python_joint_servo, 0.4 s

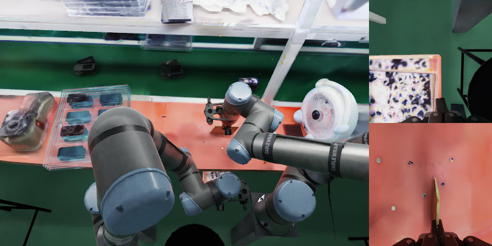R joints -34 -76 -140 -47 80 -36, 341 -122 100, 21 1 -98, 98 2 21, 3. L joints -155 -109 -140 -18 98 25, 77 -96 -51, 15 0 -99, -99 0 -15, 2. Camera -196 24 954, 54 3 -84, 3 -100 -2
right.servo_j([-0.593, -1.320, -2.452, -0.818, 1.401, -0.634])
right.gripper.move(0.003)
left.servo_j([-2.707, -1.902, -2.438, -0.317, 1.704, 0.429])
left.gripper.move(0.002)

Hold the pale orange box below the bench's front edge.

right.servo_j([-0.591, -1.321, -2.455, -0.819, 1.401, -0.631])
right.gripper.move(0.001)
left.servo_j([-2.697, -1.905, -2.440, -0.311, 1.703, 0.440])
